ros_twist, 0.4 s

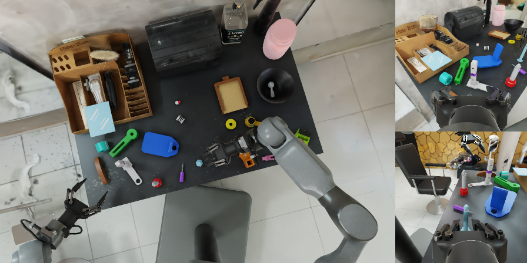R 435 95 56, -45 70 -55, 84 54 1, 30. L 297 457 127, 75 -30 -59, -38 -93 -2, 89. Camera 421 114 1150, 12 1 -99, 14 -99 1

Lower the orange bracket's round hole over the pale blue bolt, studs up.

right_twist: {linear: {x: 0.062, y: -0.109, z: 0.091}, angular: {x: 0.01, y: -0.01, z: -0.06}}
right_gripper: {position: 0.030}
left_twist: {linear: {x: 0.115, y: 0.089, z: 0.030}, angular: {x: 0.49, y: -0.04, z: -0.35}}
left_gripper: {position: 0.054}
